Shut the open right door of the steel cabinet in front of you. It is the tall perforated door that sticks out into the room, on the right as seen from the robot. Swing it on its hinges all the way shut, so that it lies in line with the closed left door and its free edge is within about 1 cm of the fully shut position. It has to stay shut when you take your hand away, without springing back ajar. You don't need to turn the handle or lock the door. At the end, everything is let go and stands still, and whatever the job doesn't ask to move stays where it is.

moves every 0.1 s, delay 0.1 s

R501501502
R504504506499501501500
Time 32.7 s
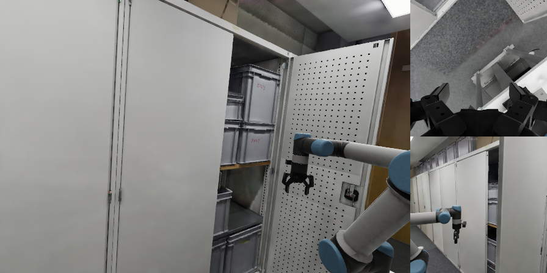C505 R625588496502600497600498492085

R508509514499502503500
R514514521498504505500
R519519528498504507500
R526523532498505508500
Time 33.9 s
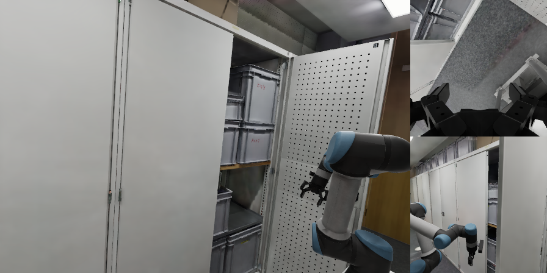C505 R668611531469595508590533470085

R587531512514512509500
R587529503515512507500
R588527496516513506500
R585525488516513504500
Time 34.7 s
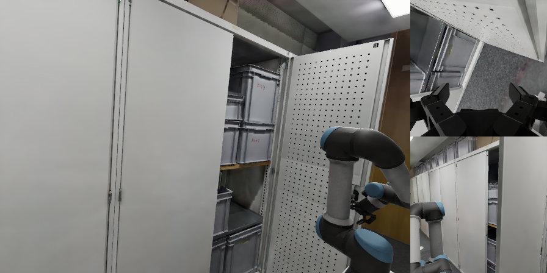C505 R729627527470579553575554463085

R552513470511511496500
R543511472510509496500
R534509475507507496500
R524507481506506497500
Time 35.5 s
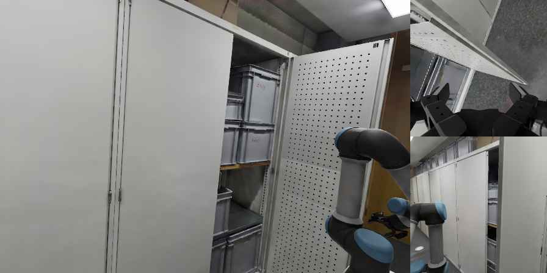C505 R750632515485571569573555460085

R498502499
R498502500
R498502500
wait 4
R504501504500498502500
R509502507499497503500
R513502510499495504500
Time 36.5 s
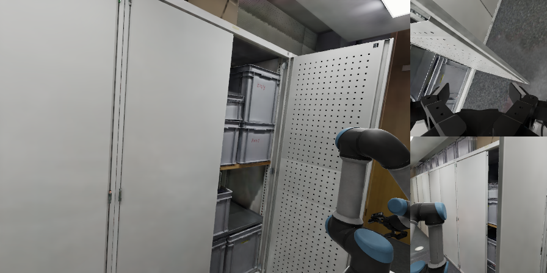C505 R751632516482571568573557461085

R513502510499495504500
R513502511499495504500
R512502511498496504500
R512501511498495504500
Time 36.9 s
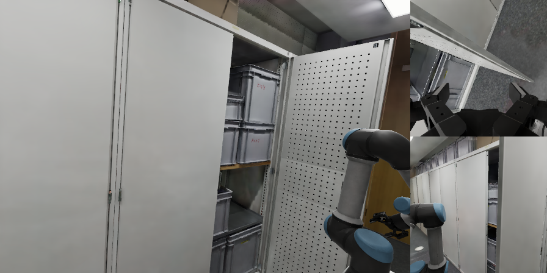C505 R755633519474571566572560464085

R512501511498495505500
R513501512499495504500
R512502511499496504500
R512501511499495504500
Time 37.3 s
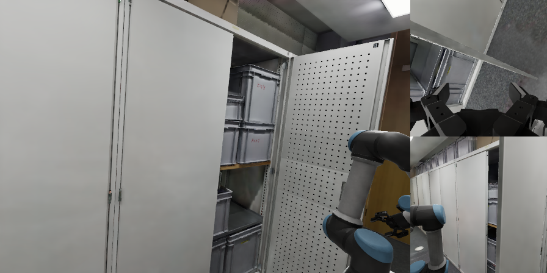C505 R760634524466570563570563467085

R512501512498495504500
R512501513498495504500
R512502513499495504500
R512502512499495504500
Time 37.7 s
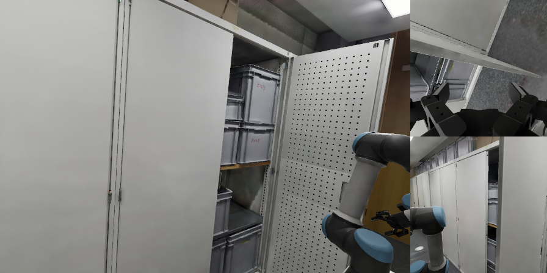C505 R763635527459569560568566470085

R511501512499495504500
R510501513498496504500
R510501514499495504500
R511501514499495504500
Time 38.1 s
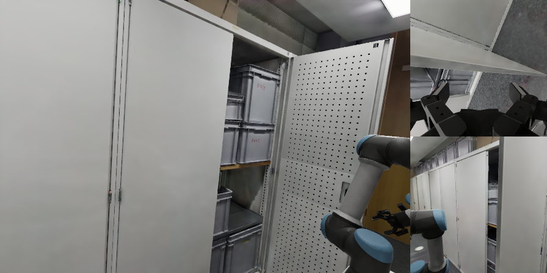C505 R767635532453568556566569472085

R510501513499495504500
R509501514498495504500
R508501515498495504500
R508501516499495504500
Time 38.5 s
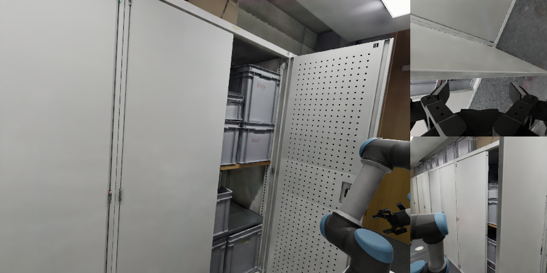C505 R770636537446566552564573475085

R508501515499495504500
R507501515499495504500
R506500516498495504500
R504500516499496504500
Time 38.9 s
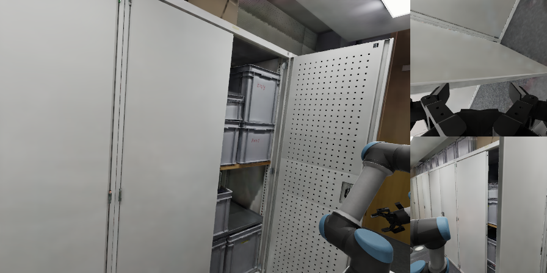C505 R772636542439564548561576477085

R503500517499495504500
R503501517499495505500
R503501517498495504500
R500501517499495504500
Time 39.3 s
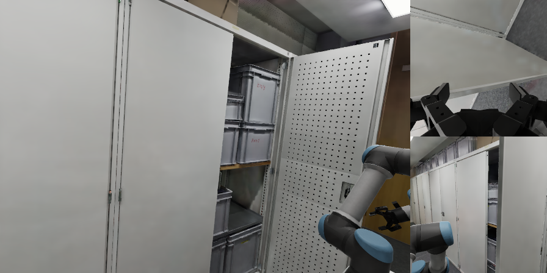C505 R773637547433561543558579479085

R497500517499495504500
R496500517499495505500
R496500517498495504500
R496500516499495504500
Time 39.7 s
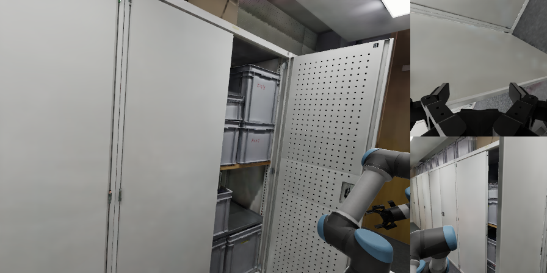C505 R772637553427557538554582481085

R493500515499495504500
R490500513499495504500
R488500513498495504500
R488500512499495504500
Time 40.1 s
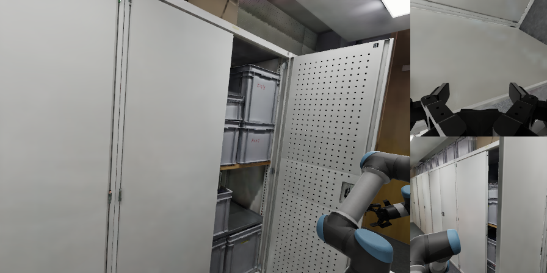C505 R768637558422554532551584483085

R488500512499495504500
R486500509499496503500
R485500507499498502500
R484500504
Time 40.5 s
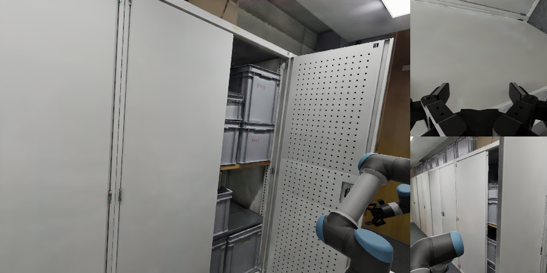C505 R764637561419551528548586484085

R483499504500499501500
R483498504
R484498500
R485498496
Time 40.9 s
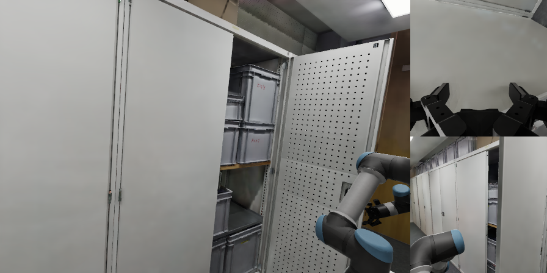C505 R757637561418550527547587484085

R485497493500499500500
R485497493
R485497493
R486498492500499498500
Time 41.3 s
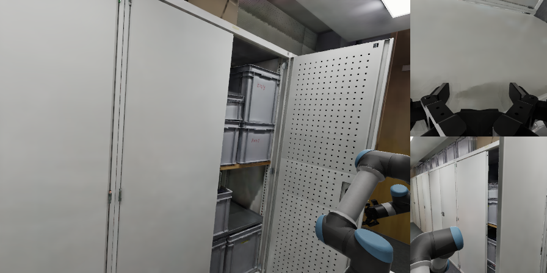C505 R753637558417549527547587484085

R486498491
R486498491
R486497491500499499500
R487497491
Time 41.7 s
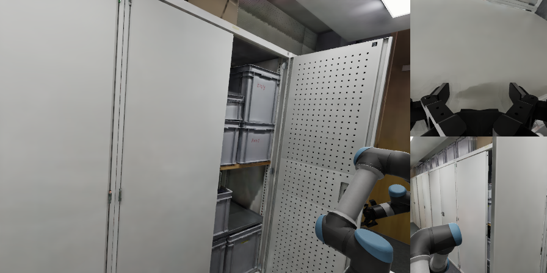C505 R748637555418551526548586484085

R487498490500498498500
R487498491
R487498491500499498500
R486498491500499498500
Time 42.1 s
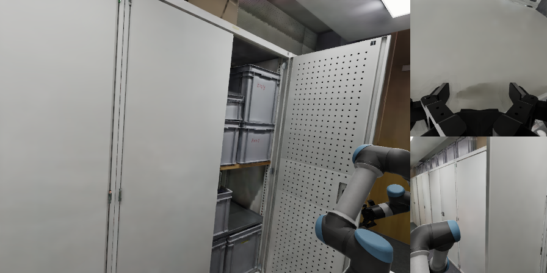C505 R743637552418552525549586485085

R486498491
R486498491
R487498492499499498500
R487498491
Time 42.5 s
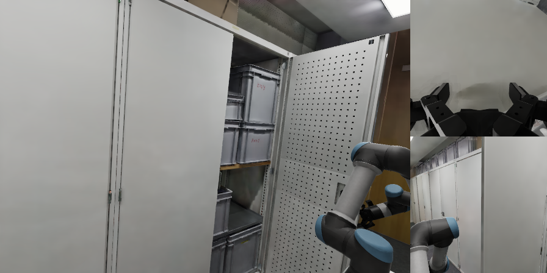C505 R738637548418553524551585485085

R486498492
R485498492
R485498492500499498500
R486498492
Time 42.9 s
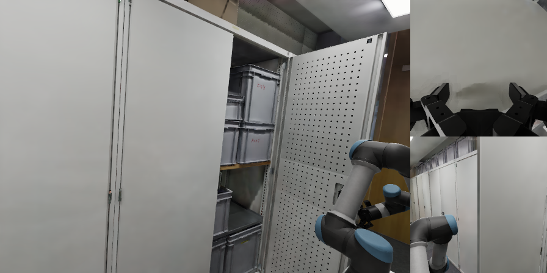C505 R733637545419554523552584484085

R486498492
R486499493500499498500
R485499493
R485498493
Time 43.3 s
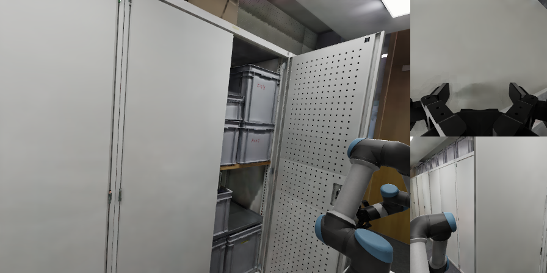C505 R728637542420556522554583485085

R485498493
R485498494499499498500
R485499494
R485499494
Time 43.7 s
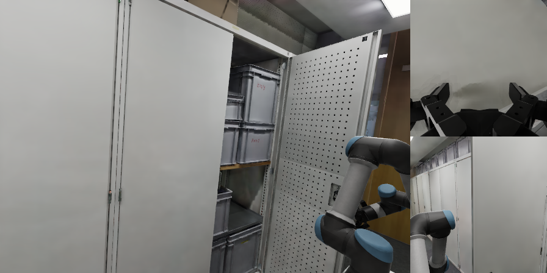C505 R723637540421557521555582485085

R484499494
R484498494500500498500
R484498494
R484498494
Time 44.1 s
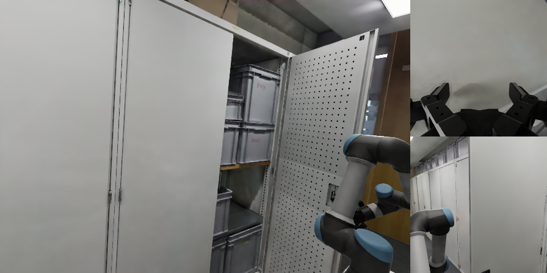C505 R717637537421558521556581485085

R484499495500499499500
R484499495
R484499496500499498500
R484499495
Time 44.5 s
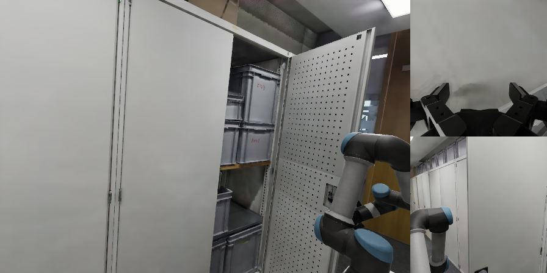C505 R712637535422559520557581485085

R484499496499500498500
R484499495
R484499496499500498500
R484498496
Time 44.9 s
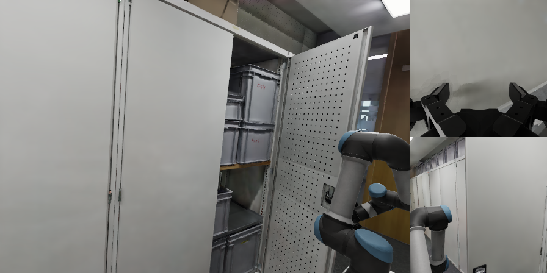C505 R706637533422560520558580484085

R483498497
R483499496500499499500
R483499496
R484499496500499498500
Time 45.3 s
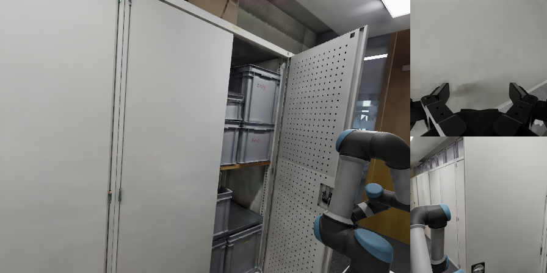C505 R700637532423561519559579484085

R484499497
R483499497
R483499497500500498500
R483499497
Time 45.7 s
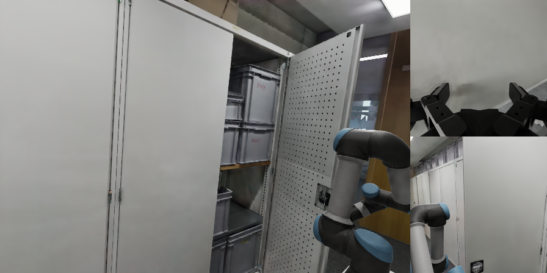C505 R694637530424562519560578484085

R484499498
R483499498499500499500
R483499498
R483499498499500498500
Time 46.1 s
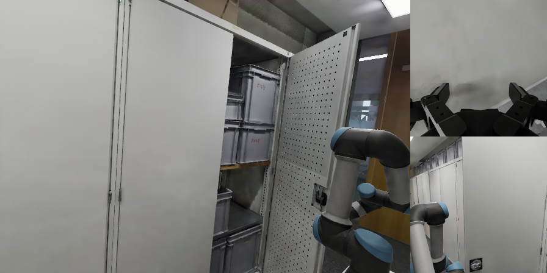C505 R689637529425563519561577484085

R484499498
R483499499
R483499499500500499500
R483499499
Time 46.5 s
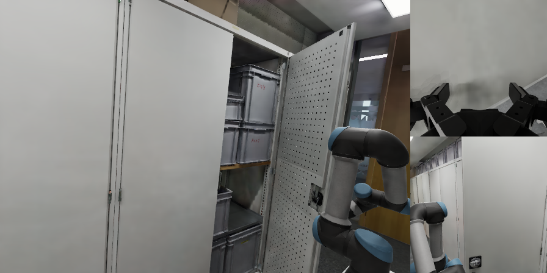C505 R683637528426564518562577483085

R483499498500500498500
R483499499
R483499499
R483500500500500499500
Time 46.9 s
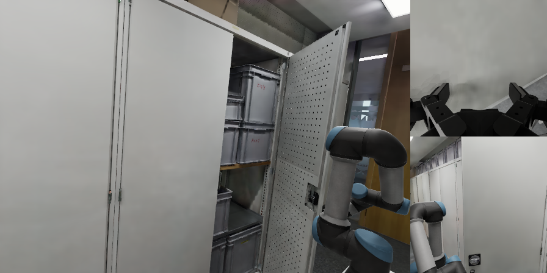C505 R677637528427565518563576483085

R483500499
R483499500500500498500
R483499499
R483499500500500498500
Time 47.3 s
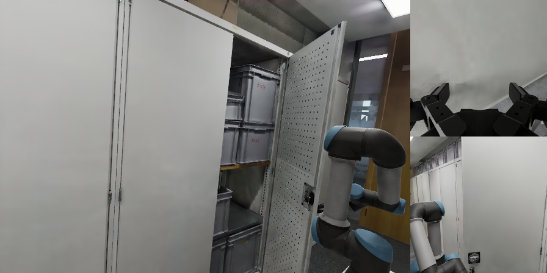C505 R671637527428567518564575483085

R483500500
R483499501500501498500
R483499501
R483499501
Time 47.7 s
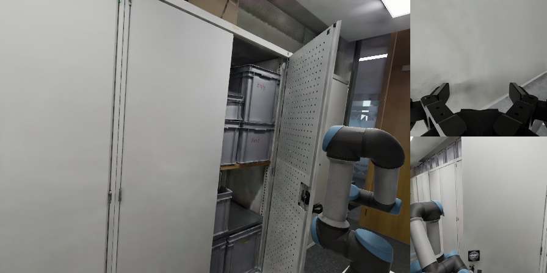C505 R665637527429568519566573482085

R483499501499500499500
R483499501
R483499501
R483500501500500498500
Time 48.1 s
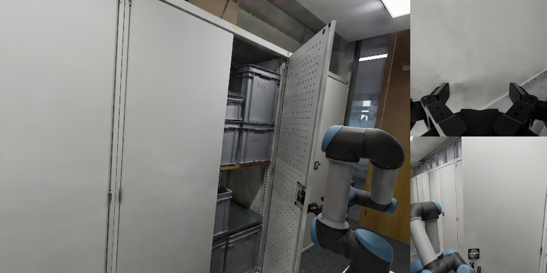C505 R659637528429569518566573482085

R483500501
R482499501
R483499502500501499500
R483499502
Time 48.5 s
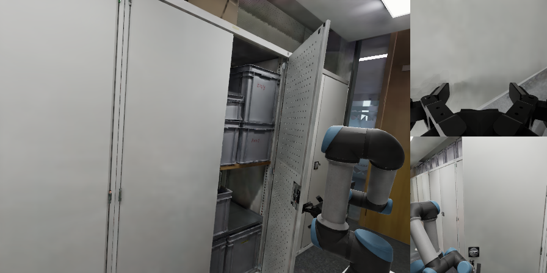C505 R653637528431570518567572481085

R483500502
R483499502500500499500
R483499503
R483499503500501498500
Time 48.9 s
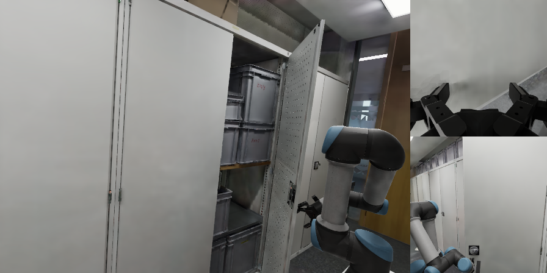C505 R648637529432571519568571481085

R483500502
R483500502
R483499503499500499500
R483499504
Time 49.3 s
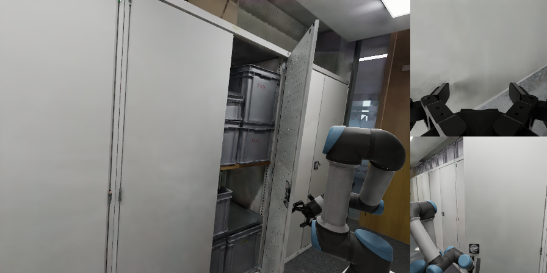C505 R642637529433572519569570480085

R483500504499501499500
R483500504
R483500503500501499500
R483499504
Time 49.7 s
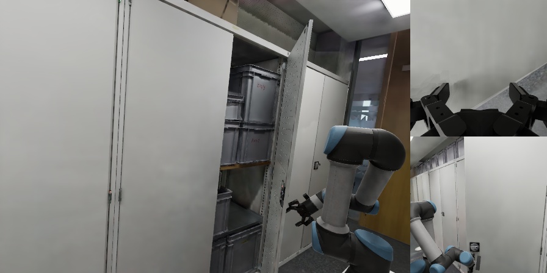C505 R636637531434572520569569479085

R484500504500501498500
R483500505
R484500505
R483500505
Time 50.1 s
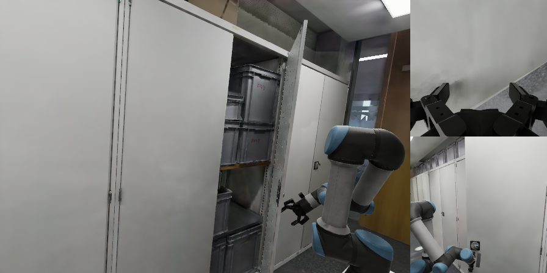C505 R630637532435574520570568478085

R485499505500501499500
R484499505
R485499506
R484499507
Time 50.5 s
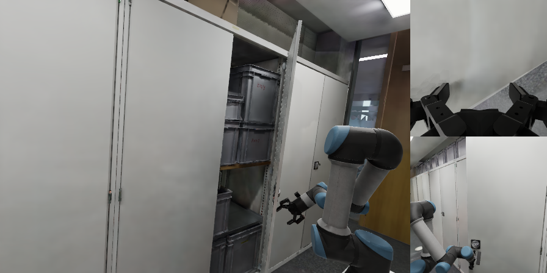C505 R624638533436574520570567477085

R484499507500501500500
R484499507
R484499507
R485498508500501500500
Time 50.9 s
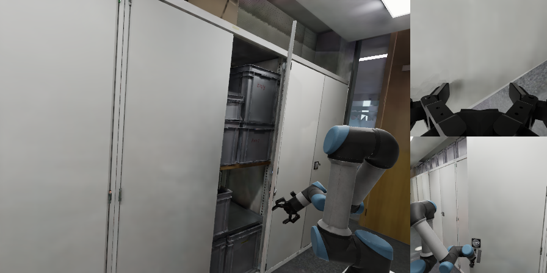C505 R619638535436574521570567476085

R485498508
R485499508
R484499508500501499500
R484499508
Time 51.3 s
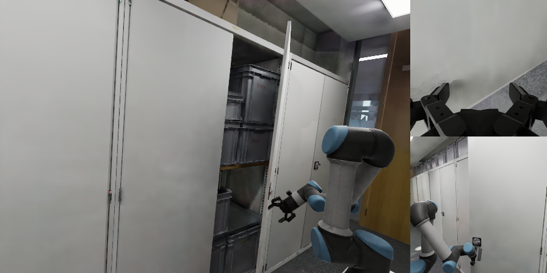C505 R613637537436574521570567475085

R484499508501502500500
R485499508
R485499509
R485499509500501500500
